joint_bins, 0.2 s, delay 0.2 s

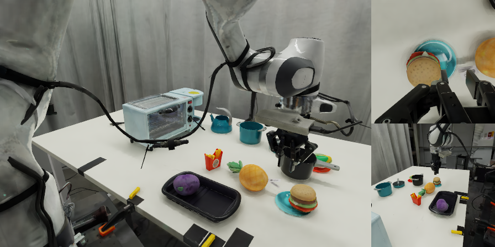R joints -20 26 8 -112 -6 138 -9, 605 -133 140, -1 -1 -100, -1 100 -1, 31. Camera 40 -375 494, 58 73 -37, 78 -63 -2

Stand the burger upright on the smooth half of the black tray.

126 137 128 138 128 126 125 255
